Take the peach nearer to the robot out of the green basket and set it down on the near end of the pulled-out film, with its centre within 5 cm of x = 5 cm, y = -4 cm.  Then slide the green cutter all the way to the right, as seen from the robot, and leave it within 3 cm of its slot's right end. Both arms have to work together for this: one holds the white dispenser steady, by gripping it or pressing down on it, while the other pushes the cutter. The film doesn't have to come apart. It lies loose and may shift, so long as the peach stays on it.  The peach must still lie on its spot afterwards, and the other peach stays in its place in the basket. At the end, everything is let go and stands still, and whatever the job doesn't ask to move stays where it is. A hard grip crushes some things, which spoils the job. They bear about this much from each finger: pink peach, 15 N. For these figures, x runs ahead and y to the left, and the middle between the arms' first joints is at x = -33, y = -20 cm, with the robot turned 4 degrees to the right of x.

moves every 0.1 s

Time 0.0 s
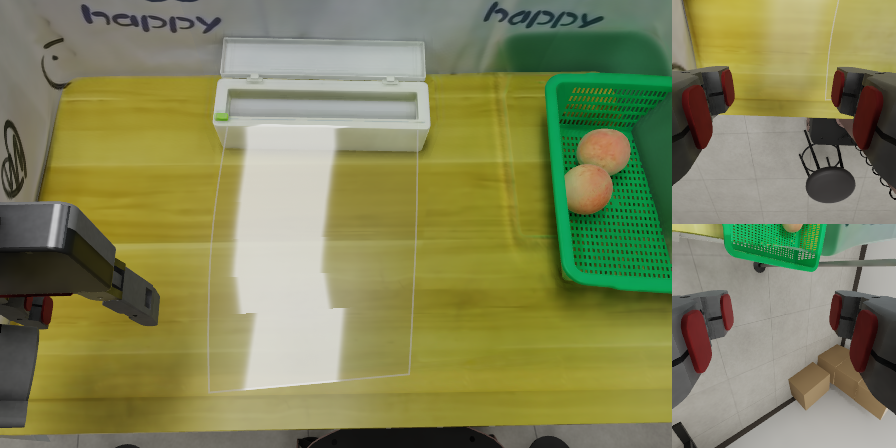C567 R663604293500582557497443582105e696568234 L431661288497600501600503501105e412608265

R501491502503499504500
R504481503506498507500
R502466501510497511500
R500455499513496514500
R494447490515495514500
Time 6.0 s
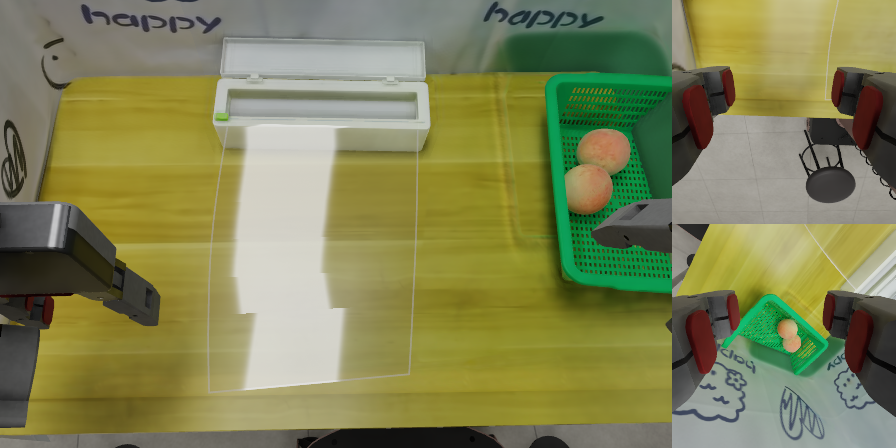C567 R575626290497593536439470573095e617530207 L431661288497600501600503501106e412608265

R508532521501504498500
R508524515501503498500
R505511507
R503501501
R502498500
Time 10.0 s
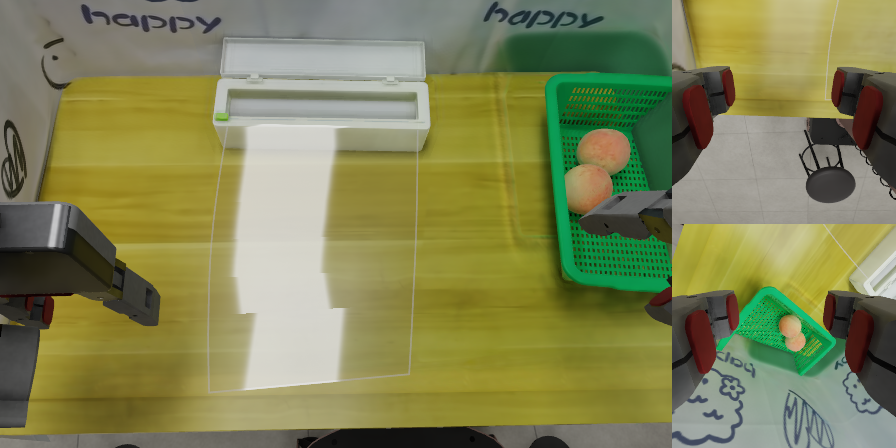C567 R577635296501593537441470575094e614532211 L431661288497600501600503501106e412608265

hold
hold
hold
hold
hold
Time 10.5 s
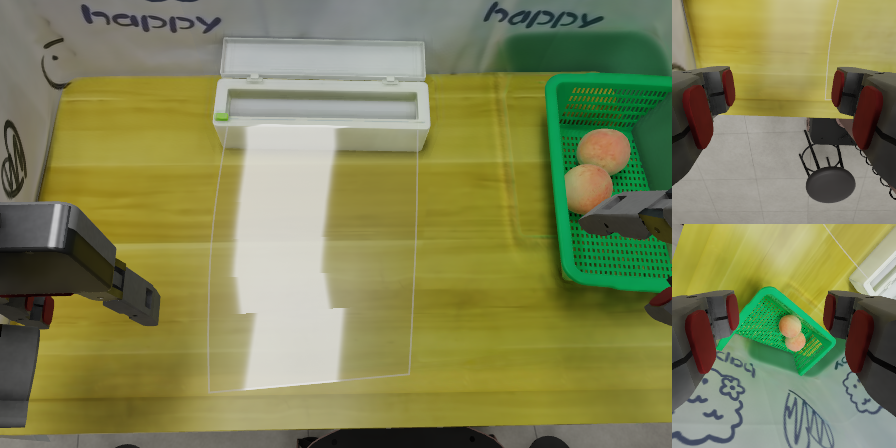C567 R577635296501593537441470575095e614532211 L431661288497600501600503501106e412608265

hold
hold
hold
hold
hold
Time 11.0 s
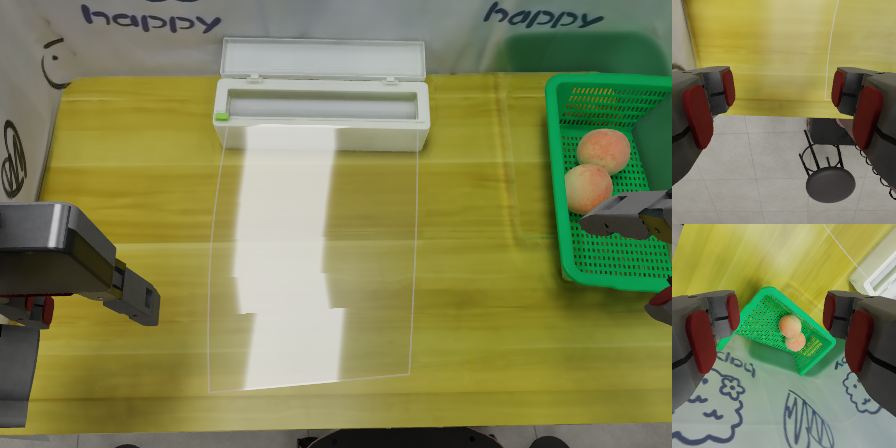C567 R577635296501593537441470575094e614532211 L431661288497600501600503501106e412608265

hold
hold
hold
hold
hold
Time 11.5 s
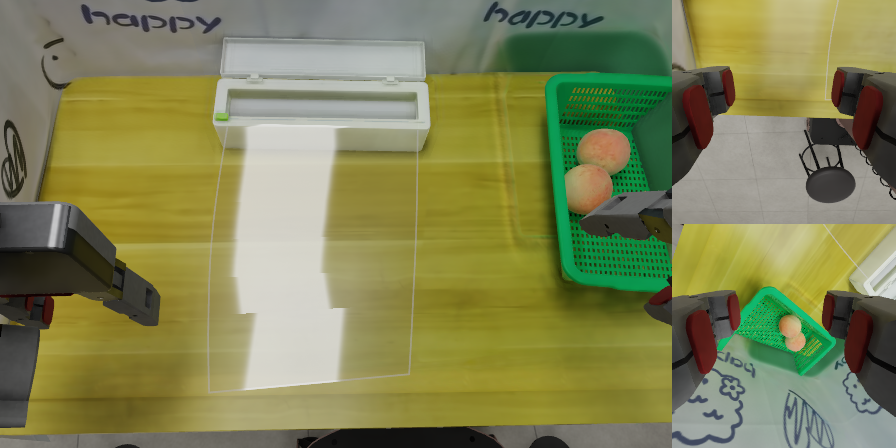C567 R577635296501593537441470575094e614532211 L431661288497600501600503501106e412608265

hold
hold
hold
hold
hold
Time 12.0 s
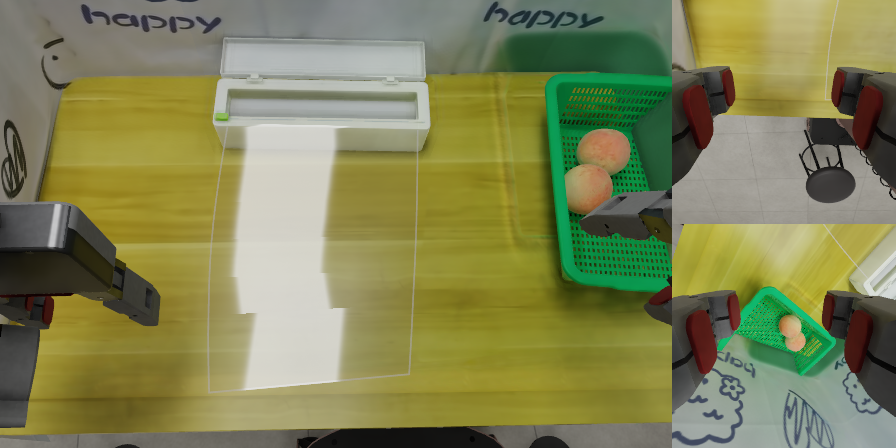C567 R577635296501593537441470575094e614532212 L431661288497600501600503501106e412608265

hold
R500505507500501501500e498501506
R501520525500505503500e490506520
R506540545500511503500e480514537
R515557558500515502500e473524549
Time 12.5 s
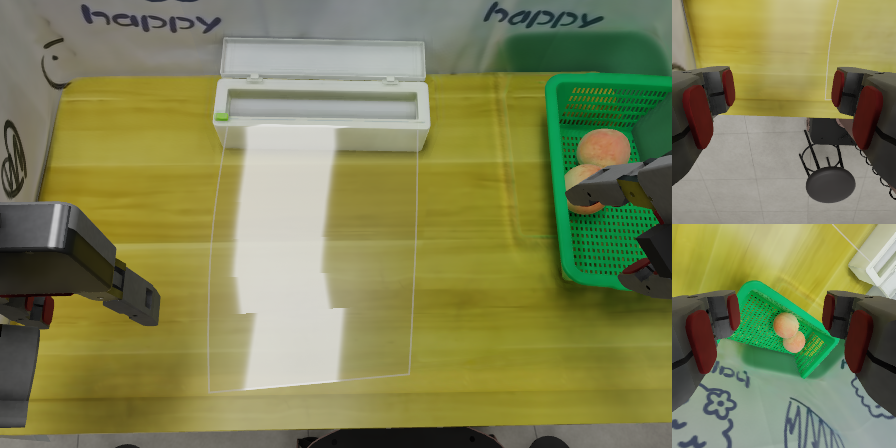C567 R578646310501593538451467581093e608536221 L431661288497600501600503501106e412608265

R526568562502516500500e470533552
R536571559504515498500e472539547
R540562549505512496500e475540537
R536549535505509495500e481535527
R522530519503504496500e489522515
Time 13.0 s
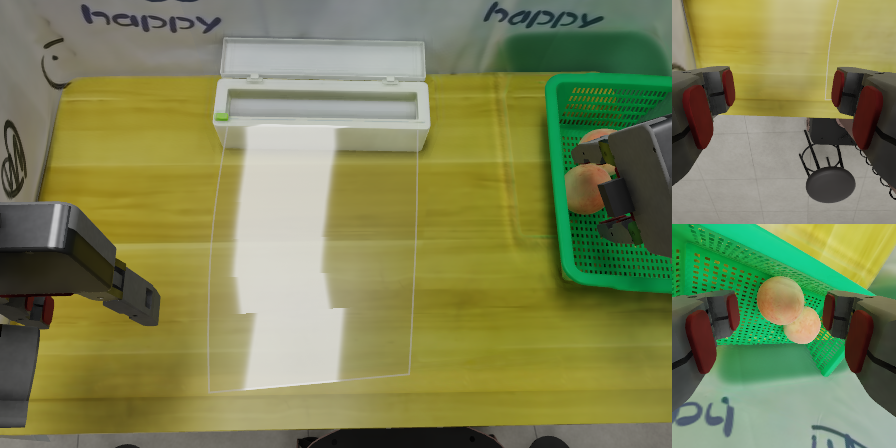C567 R595676337514589544469462587093e596553241 L431661288497600501600503501106e412608265

R508512505e496508505
R501503500
hold
hold
hold
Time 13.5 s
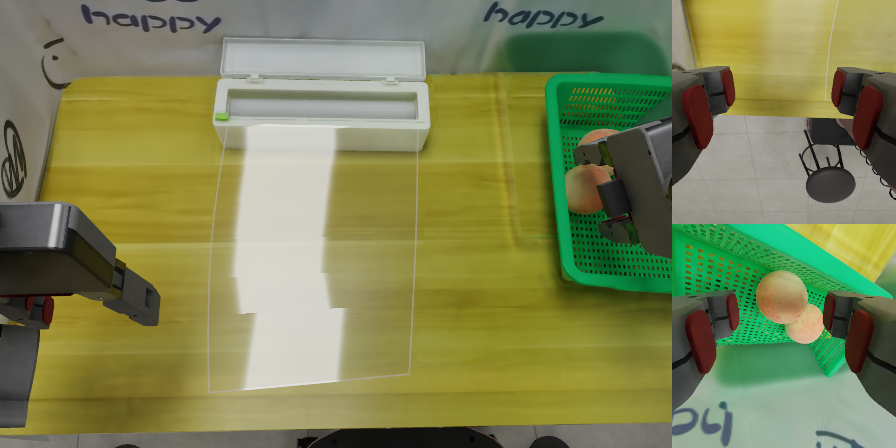C567 R596678338515588544469462587093e595555242 L431661288497600501600503501106e412608265

hold
hold
hold
hold
hold
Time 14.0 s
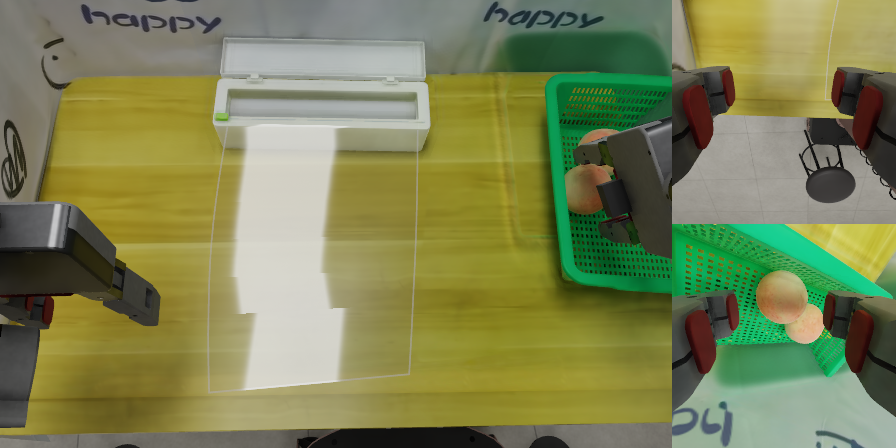C567 R596678338515588544469462587094e595556242 L431661288497600501600503501106e412608265

hold
hold
hold
hold
hold
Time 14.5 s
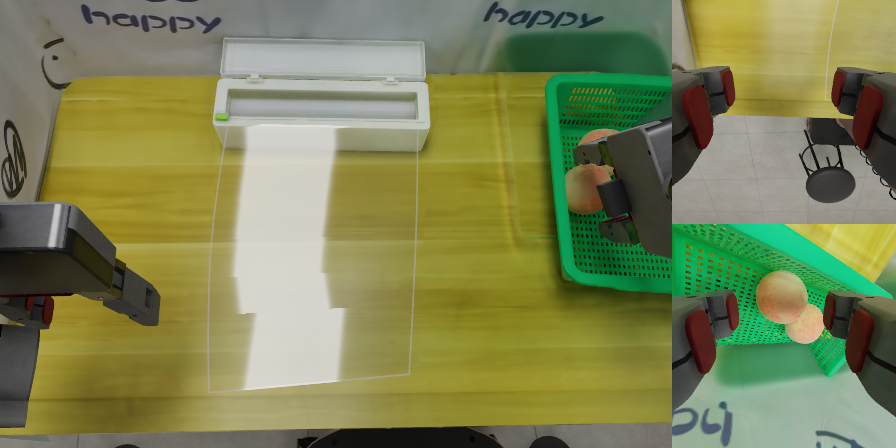C567 R596678338515588544469462587094e595556242 L431661288497600501600503501106e412608265

hold
hold
hold
hold
hold
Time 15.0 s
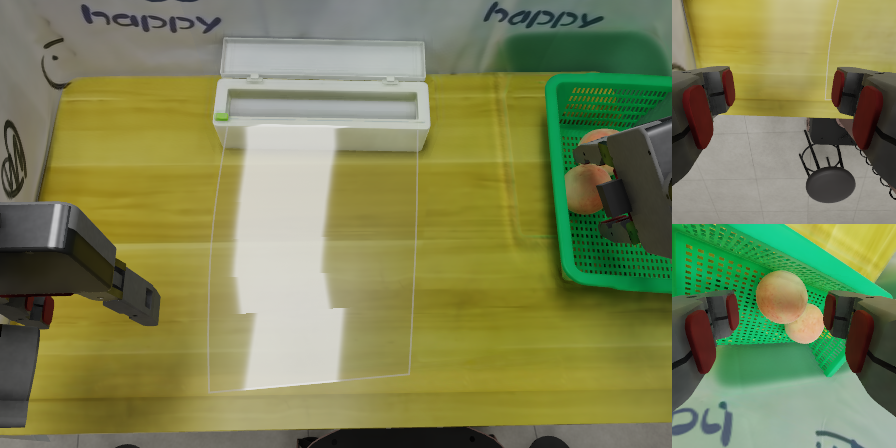C567 R596678338515588544469462587094e595556242 L431661288497600501600503501106e412608265

hold
hold
hold
hold
hold
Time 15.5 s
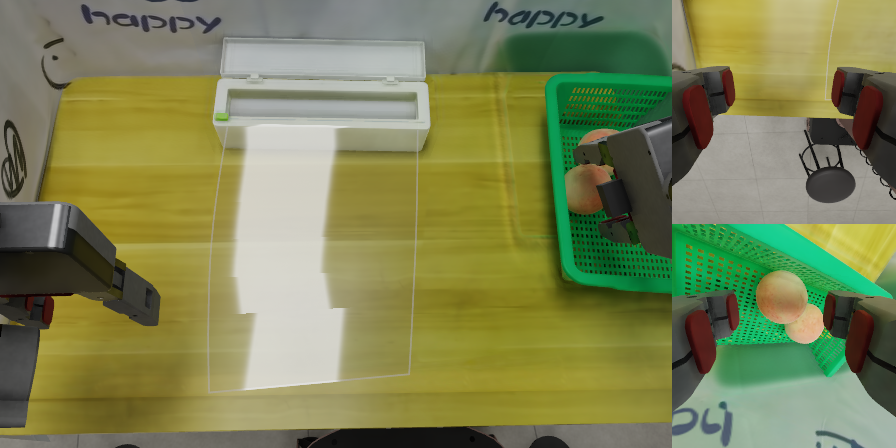C567 R596678338515588544469462587094e595556242 L431661288497600501600503501106e412608265

hold
hold
hold
hold
hold
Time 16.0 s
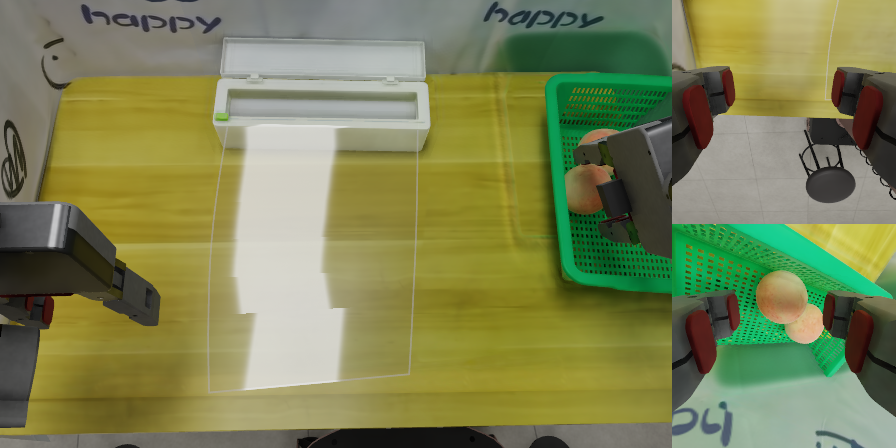C567 R596678338515588544469462587094e595556242 L431661288497600501600503501106e412608265

hold
hold
hold
hold
hold
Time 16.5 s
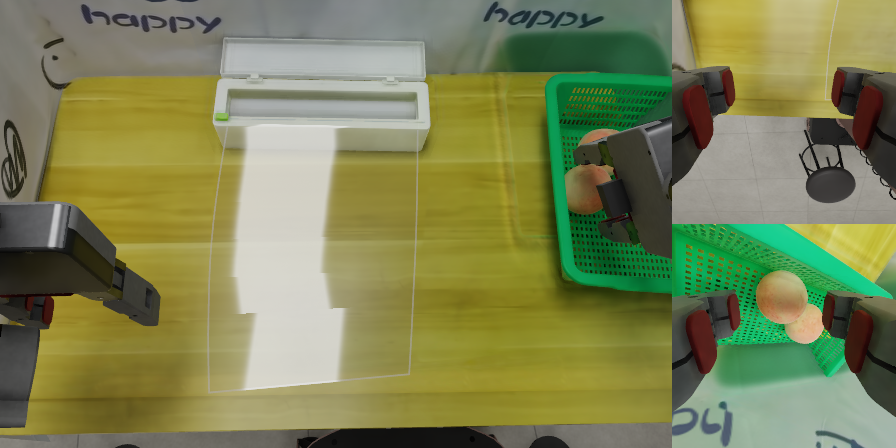C567 R596678338515588544469462587094e595556242 L431661288497600501600503501106e412608265

hold
hold
hold
hold
hold
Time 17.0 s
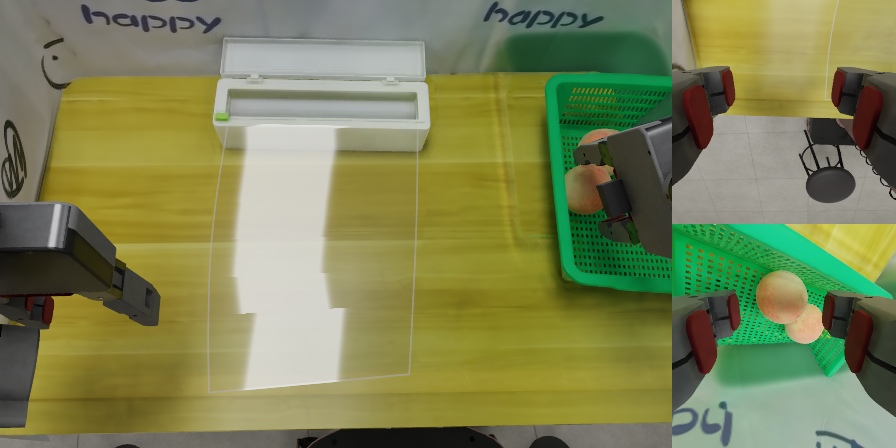C567 R596678338515588544469462587094e595556242 L431661288497600501600503501106e412608265

hold
hold
hold
hold
hold
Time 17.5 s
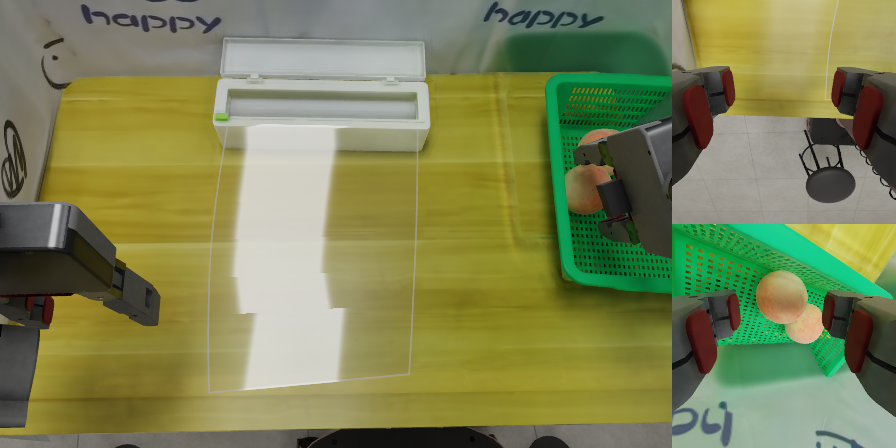C567 R596678338515588544469462587094e595556242 L431661288497600501600503501106e412608265

hold
hold
hold
hold
hold
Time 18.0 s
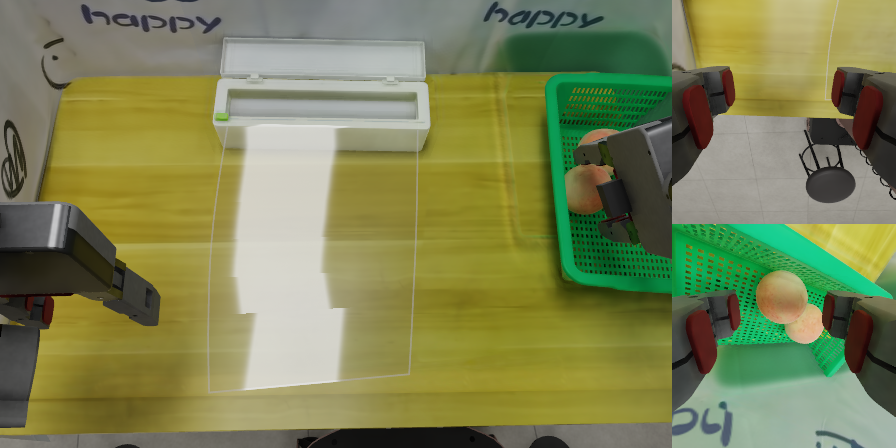C567 R596678338515588544469462587094e595556242 L431661288497600501600503501106e412608265

hold
hold
hold
hold
R503515508500501499500
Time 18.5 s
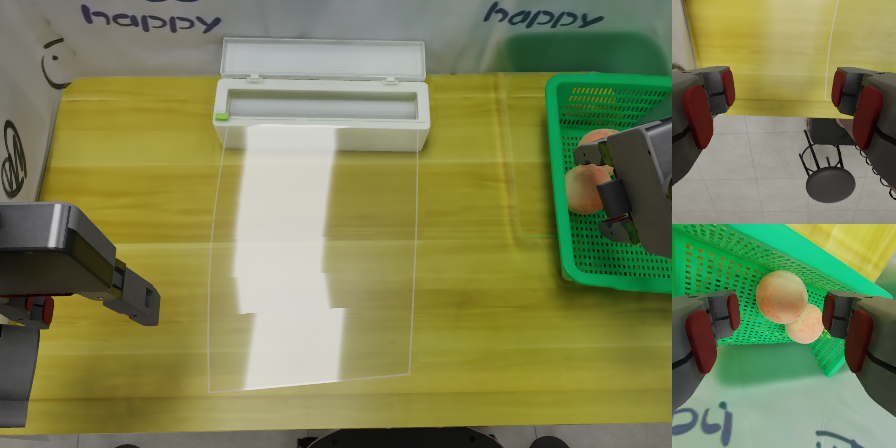C567 R596679339515588545469461587094e595557243 L431661288497600501600503501106e412608265

R506531516
R507535515499501498500
R507532512
R504521509499501498500e509515519
R503513506e510510515
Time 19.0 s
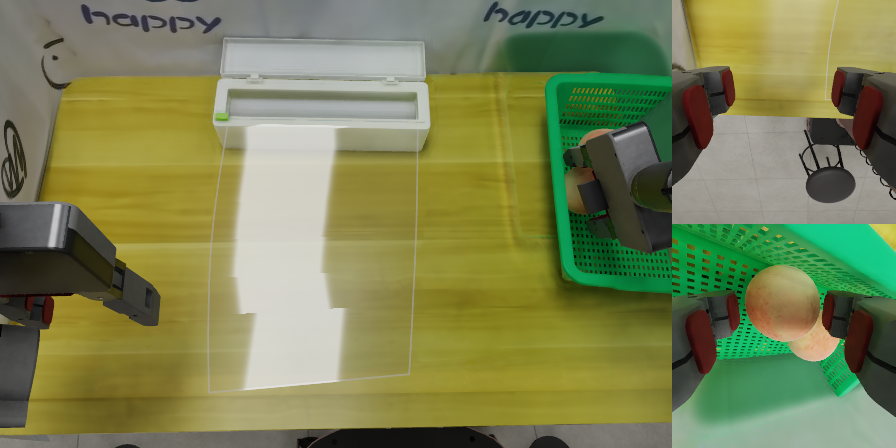C567 R599693346519588543469463588094e594568253 L431661288497600501600503501106e412608265

R499508501499501500495
R500502500500501500489
R500500501500500500489
R500500500500500500489
R500500500500500500489
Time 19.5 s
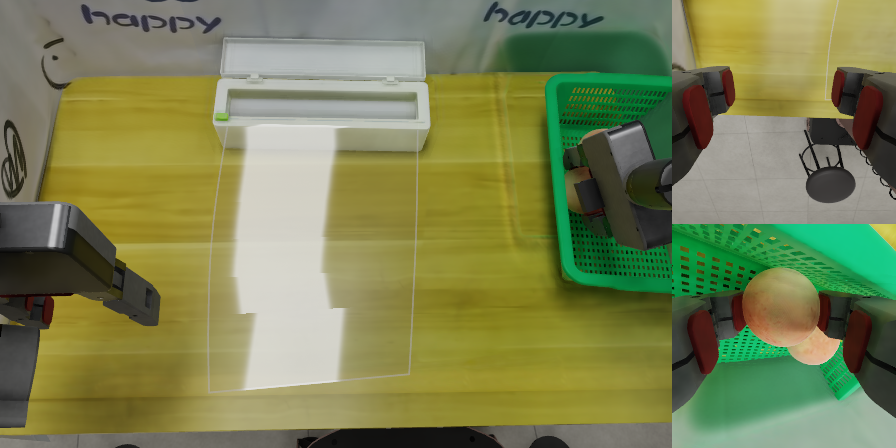C567 R599694346519588543470464588068e595569254 L431661288497600501600503501106e412608265

hold
hold
hold
hold
hold
R500488499
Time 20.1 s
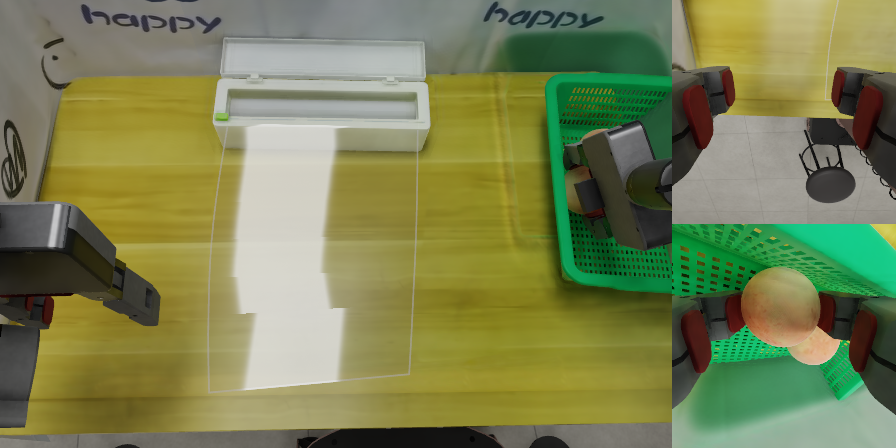C567 R599693346520588543470464588065e595568253 L431661288497600501600503501106e412608265

R500476500501502500500
R500457502504502498500
R499443501505501497500e506470482
R499442502506500497500e509469483
R499447501506499497500
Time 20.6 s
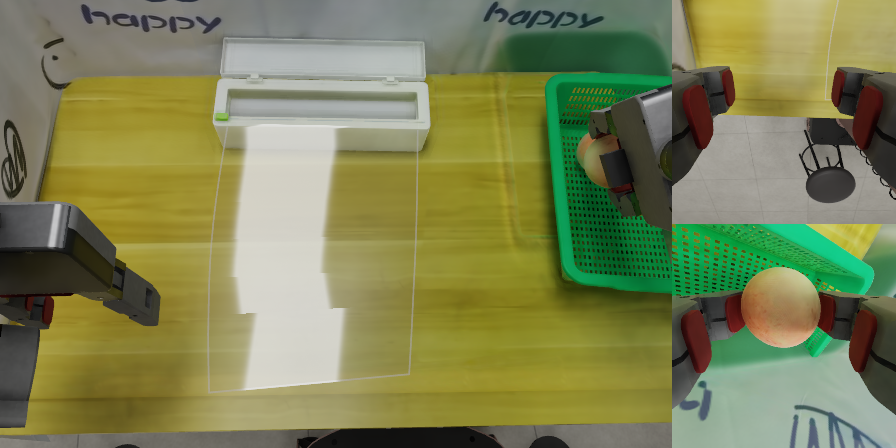C567 R599669346524584549470458586065e596557246 L431661288497600501600503501106e412608265

R499470502504500499500
R500493501
hold
hold
hold
R488500495500497500500
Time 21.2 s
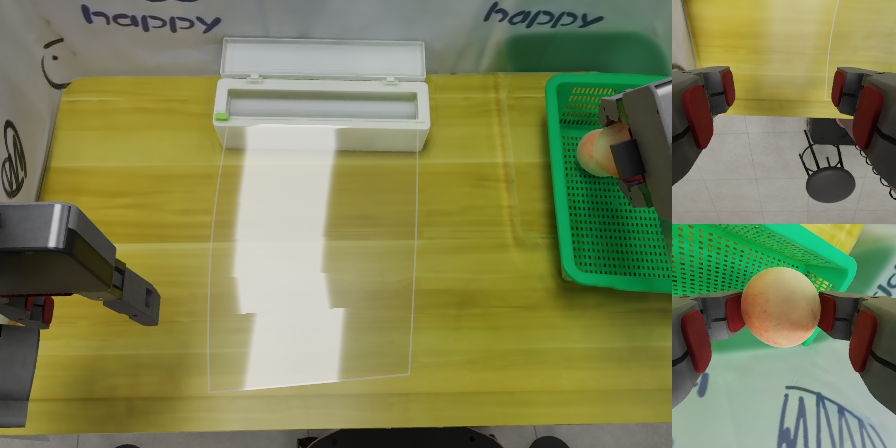C567 R598664346524583551469457585065e596554242 L431661288497600501600503501106e412608265

R475500490500494500500
R463501485499489499500
R454500482499485499500e506490492
R450501478499483500500e509488493
R444501475499481500500
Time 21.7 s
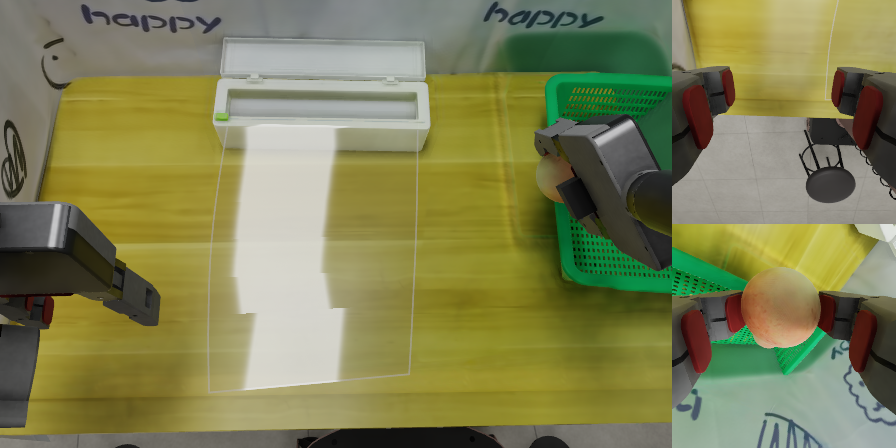C567 R576665336511584554449458575065e597551238 L431661288497600501600503501106e412608265

R446503473499480499500
R446506471499480500500
R447507471500480500500
R448510469499479499500e505499503
R447512469498478499500e507501510
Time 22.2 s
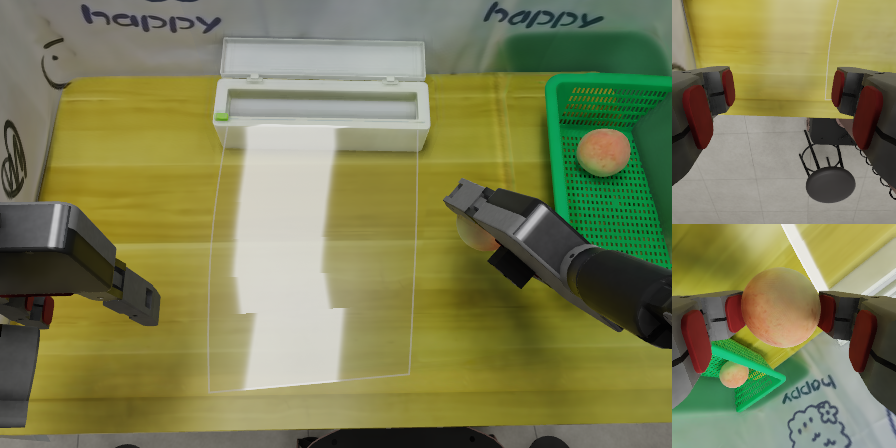C567 R547669319491584553423460550065e598549235 L431661288497600501600503501106e412608265

R447514469498477500500
R447514471498475499500
R447515473498475499500
R446517475500474500500
R445519475502473501500
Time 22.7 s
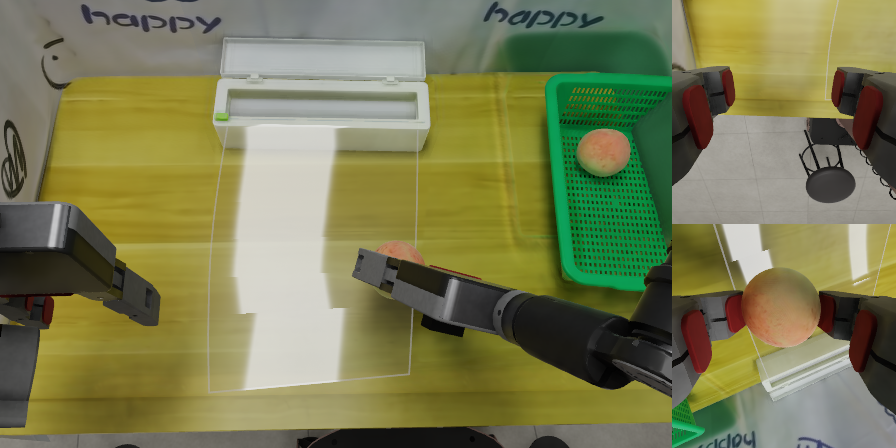C567 R518676304468585543408462508065e598556243 L431661288497600501600503501106e412608265

R448522477502474502500
R451524480502475502500
R462525486501480502500
R470526490501485502500
R480525492500489501500
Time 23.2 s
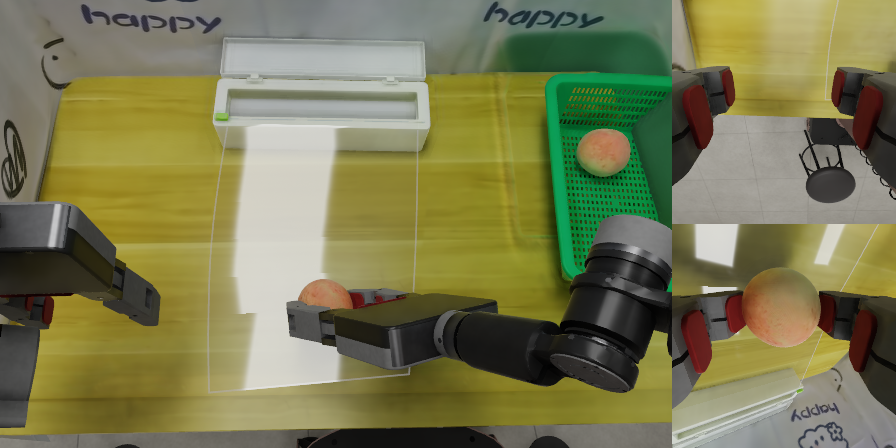C567 R496688296451582530414459471065e598571255 L431661288497600501600503501106e412608265

R487521496500493500500
R494516498500497500500
R499512499e500510504
R500507499
R499504499
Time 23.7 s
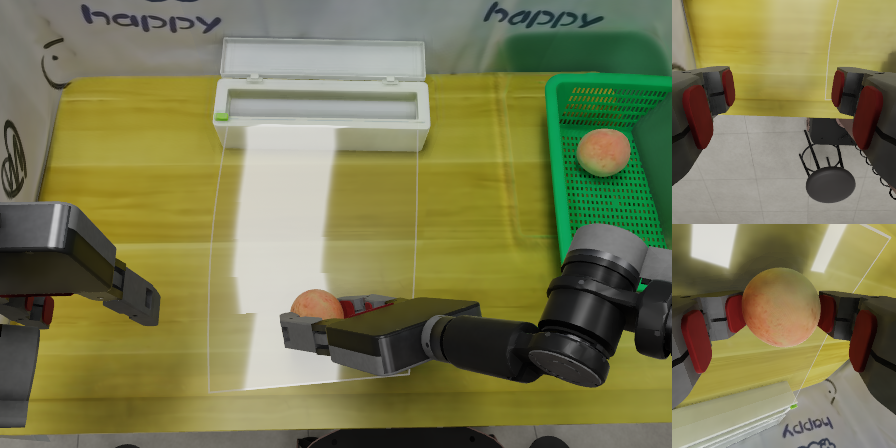C567 R494695295450582528415459467065e597579257 L431661288497600501600503501106e412608265

R500502500500500500530
R500501500500500500530
R500500500500500500509
hold
hold
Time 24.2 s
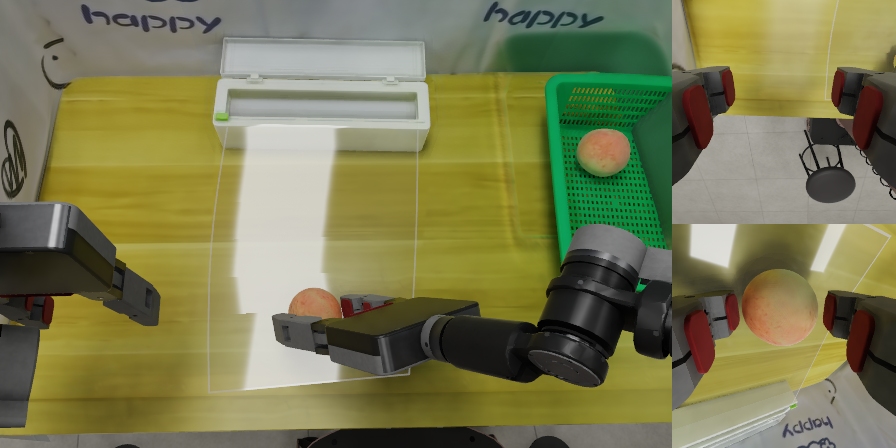C567 R494695295450582528415459467092e597579257 L431661288497600501600503501106e412608265

hold
hold
hold
hold
hold
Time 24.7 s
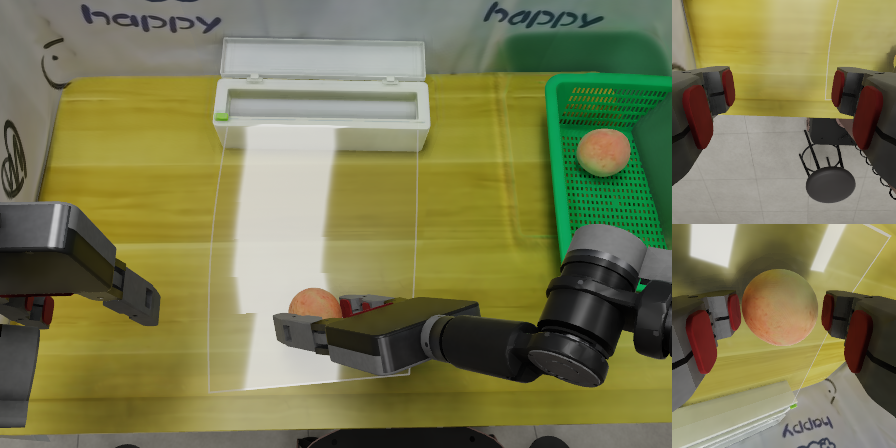C567 R494695295450582528415459467092e597579257 L431661288497600501600503501106e412608265

hold
hold
hold
hold
hold
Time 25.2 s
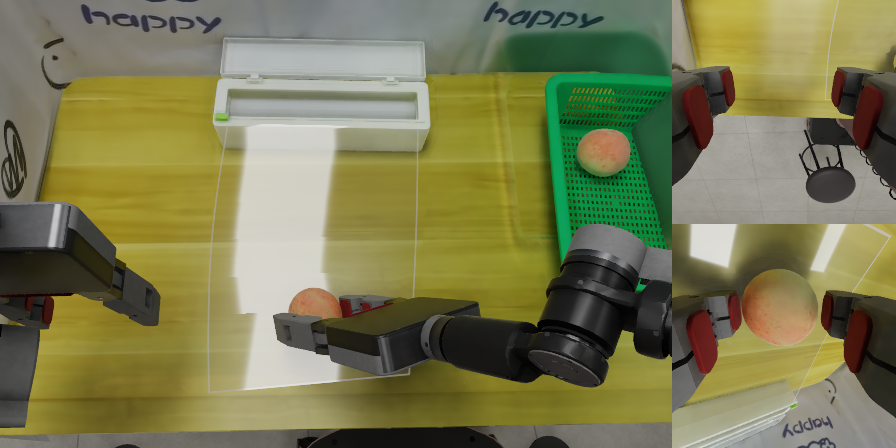C567 R494695295450582528415459467091e597579257 L431661288497600501600503501106e412608265

hold
hold
hold
hold
hold
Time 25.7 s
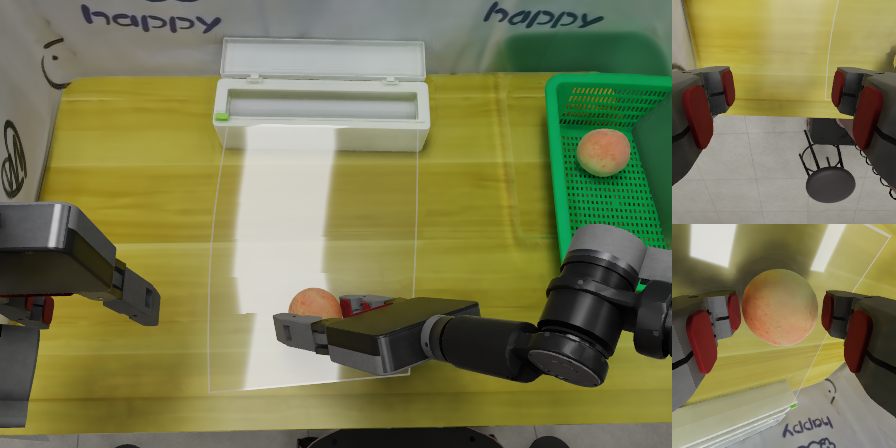C567 R494695295450582528415459467091e597579257 L431661288497600501600503501106e412608265

hold
hold
hold
hold
hold
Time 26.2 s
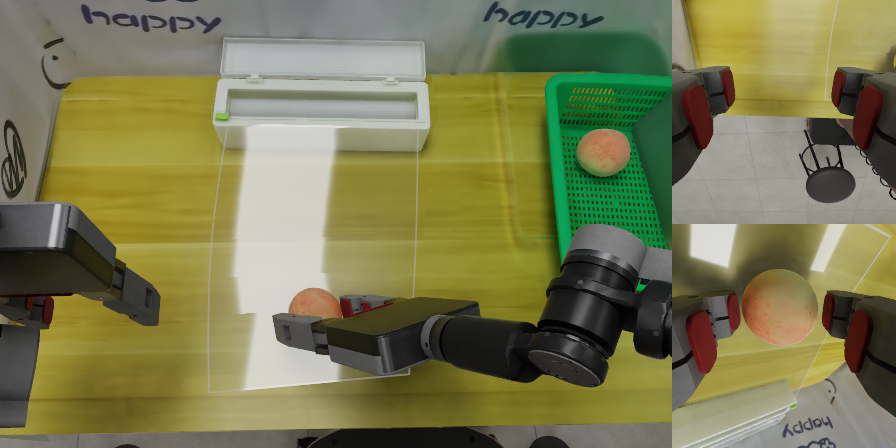C567 R494695295450582528415459467092e597579257 L431661288497600501600503501106e412608265

hold
hold
hold
hold
hold
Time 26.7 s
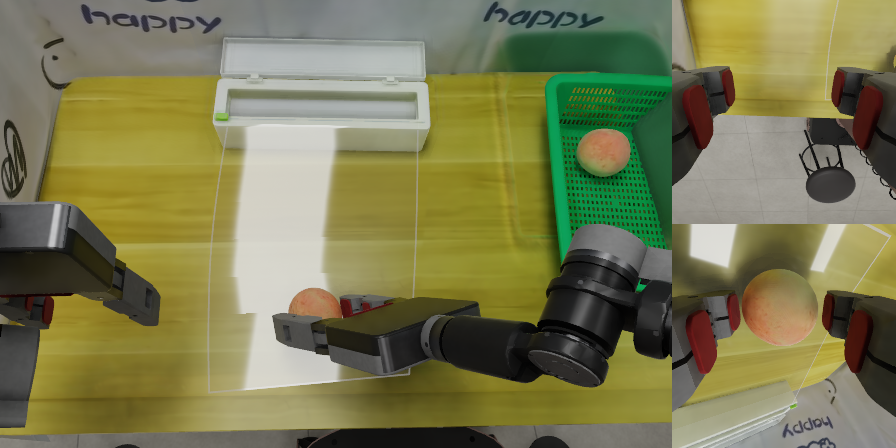C567 R494695295450582528415459467092e597579257 L431661288497600501600503501106e412608265

hold
hold
hold
hold
hold
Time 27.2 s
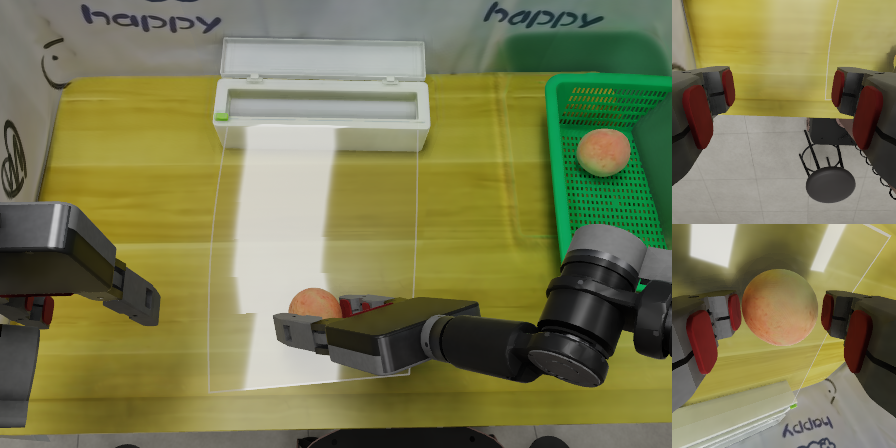C567 R494695295450582528415459467092e597579257 L431661288497600501600503501106e412608265

hold
hold
hold
hold
hold
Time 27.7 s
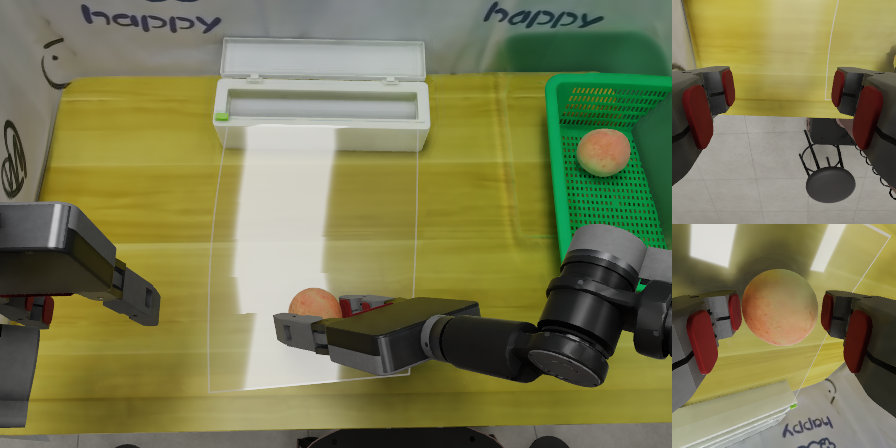C567 R494695295450582528415459467091e597579257 L431661288497600501600503501106e412608265

hold
hold
hold
hold
hold
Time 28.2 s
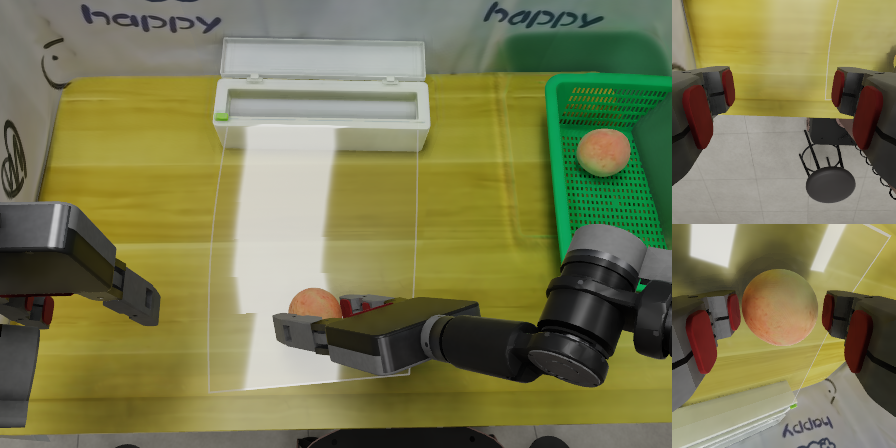C567 R494695295450582528415459467092e597579257 L431661288497600501600503501106e412608265

hold
hold
hold
hold
hold
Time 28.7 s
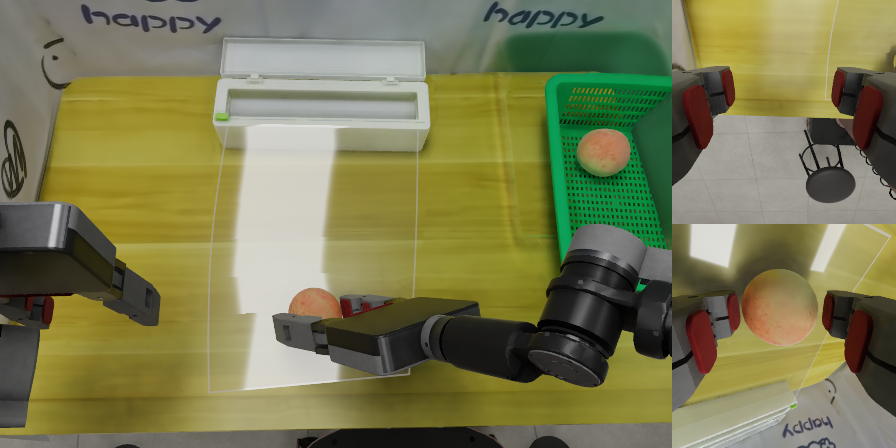C567 R494695295450582528415459467092e597579257 L431661288497600501600503501106e412608265

hold
hold
hold
hold
hold
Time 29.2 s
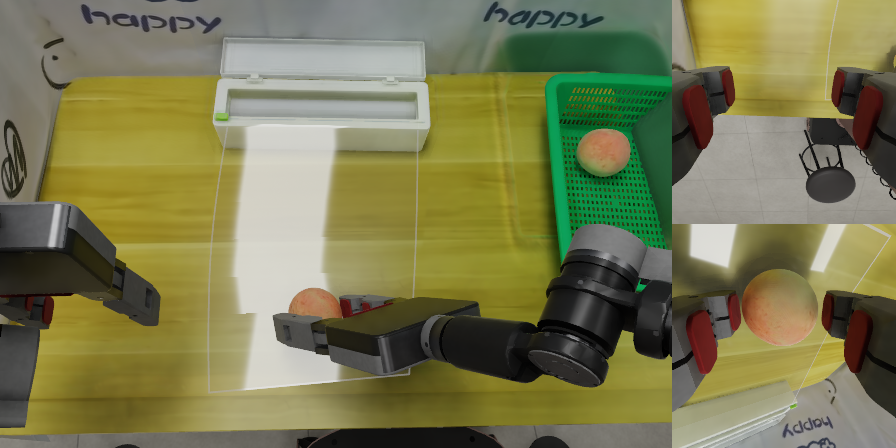C567 R494695295450582528415459467092e597579257 L431661288497600501600503501106e412608265

hold
hold
hold
hold
hold
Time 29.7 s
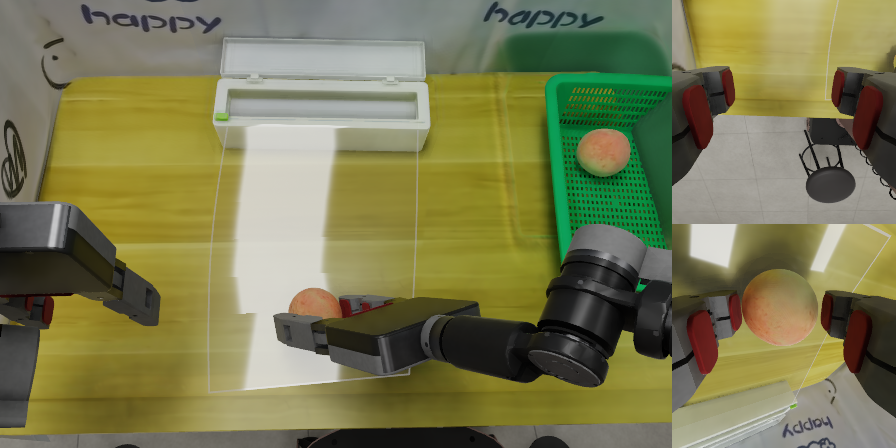C567 R494695295450582528415459467091e597579257 L431661288497600501600503501106e412608265

hold
hold
hold
hold
hold
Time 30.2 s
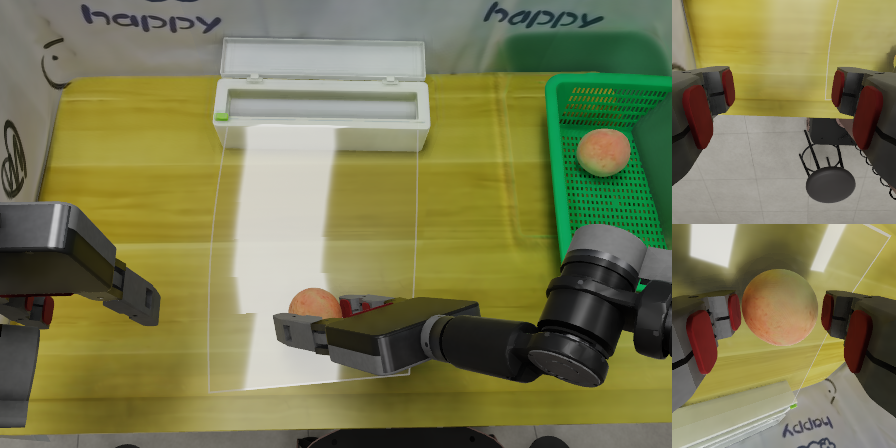C567 R494695295450582528415459467091e597579257 L431661288497600501600503501106e412608265

hold
hold
hold
hold
hold
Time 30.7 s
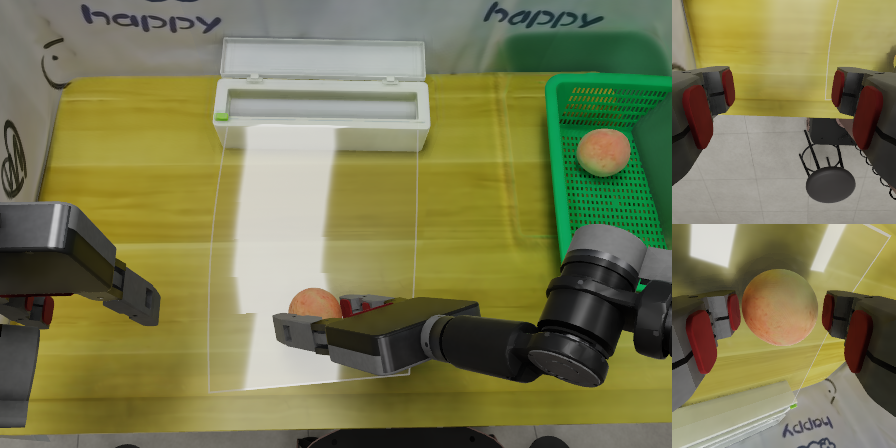C567 R494695295450582528415459467092e597579257 L431661288497600501600503501106e412608265

hold
hold
hold
hold
hold
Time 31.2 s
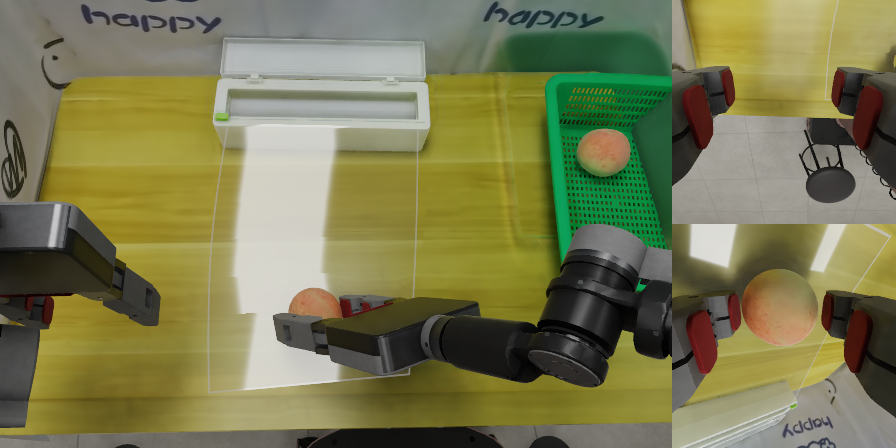C567 R494695295450582528415459467092e597579257 L431661288497600501600503501106e412608265

hold
hold
hold
hold
hold
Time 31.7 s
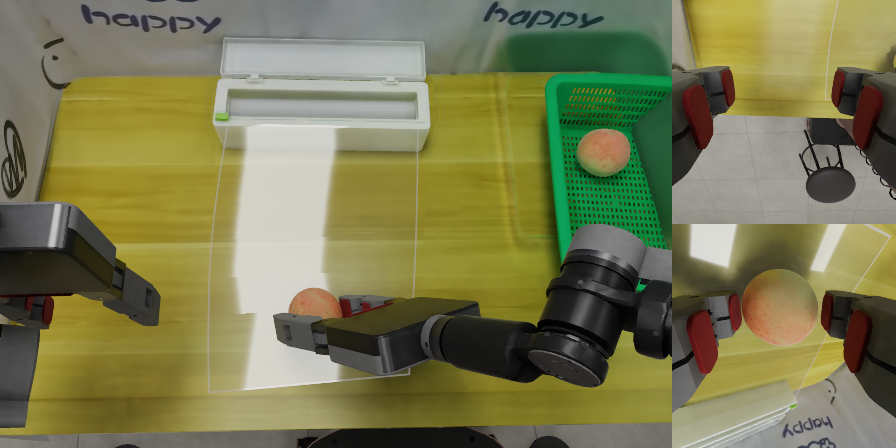C567 R494695295450582528415459467091e597579257 L431661288497600501600503501106e412608265

hold
hold
hold
hold
hold
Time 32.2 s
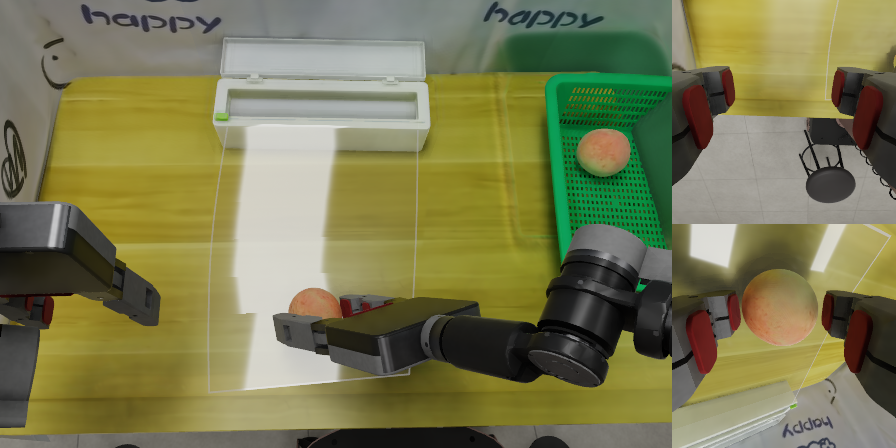C567 R494695295450582528415459467091e597579257 L431661288497600501600503501106e412608265

hold
hold
hold
hold
hold
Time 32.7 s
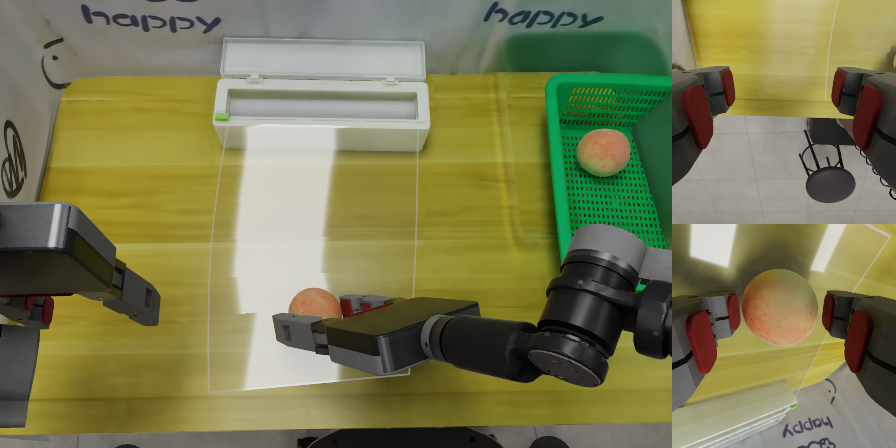C567 R494695295450582528415459467092e597579257 L431661288497600501600503501106e412608265

hold
hold
hold
hold
hold
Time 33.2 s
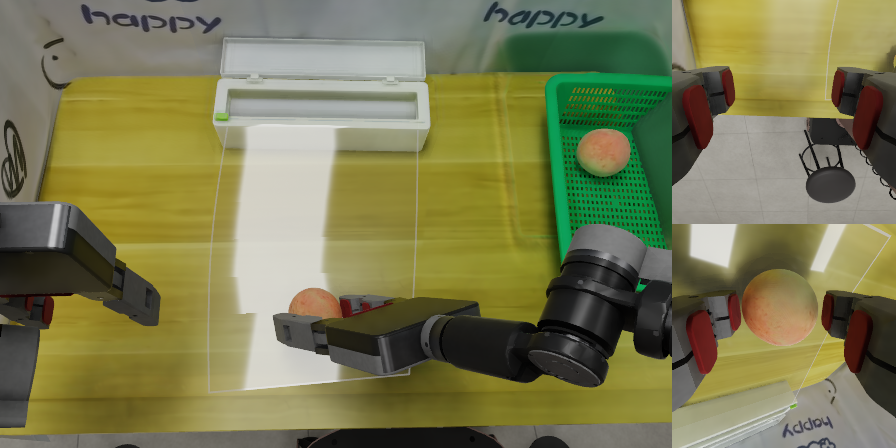C567 R494695295450582528415459467092e597579257 L431661288497600501600503501106e412608265

hold
hold
hold
hold
hold
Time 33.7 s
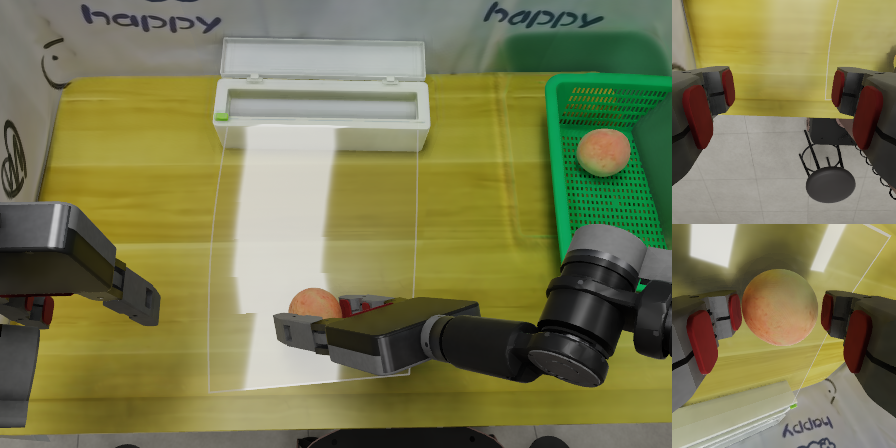C567 R494695295450582528415459467092e597579257 L431661288497600501600503501106e412608265

hold
hold
hold
hold
hold
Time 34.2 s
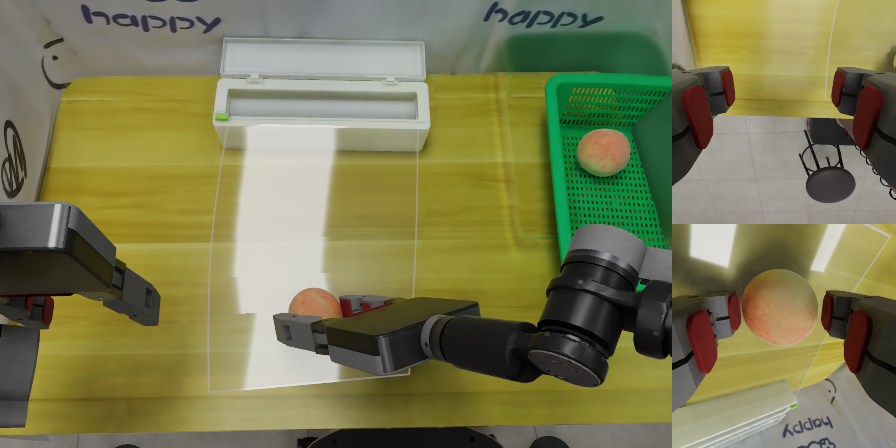C567 R494695295450582528415459467091e597579257 L431661288497600501600503501106e412608265

hold
hold
hold
hold
hold
